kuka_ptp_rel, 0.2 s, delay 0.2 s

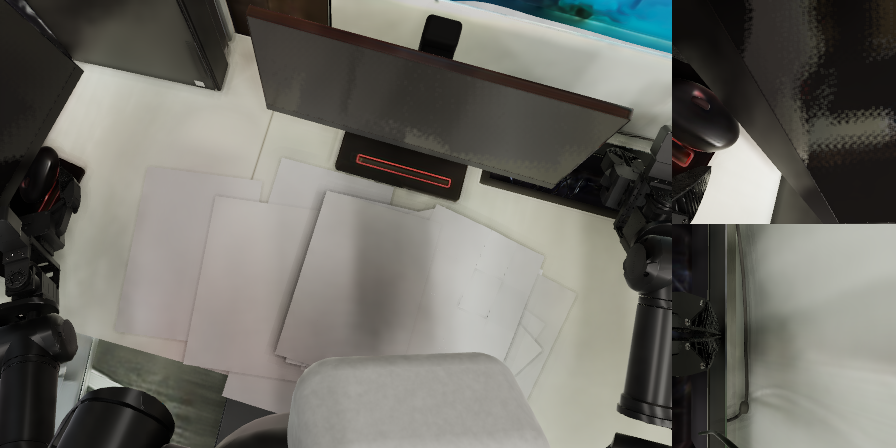R joints -19 -22 4 -88 -30 55 -8, 601 -340 60, 70 -3 -71, -5 -100 -1, 0. L joints 25 28 21 -76 40 -8 0, 354 647 28, 82 44 -36, 47 -88 0, 92. Camera 146 54 1129, 21 5 -98, 22 -98 0

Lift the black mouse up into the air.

R: PTP_REL {A1 -0.04, A2 0.01, A3 0.05, A4 0.14, A5 0.03, A6 -0.08, A7 0.03}
L: PTP_REL {A1 -0.06, A2 0.00, A3 0.00, A4 0.13, A5 -0.01, A6 -0.06, A7 -0.06}
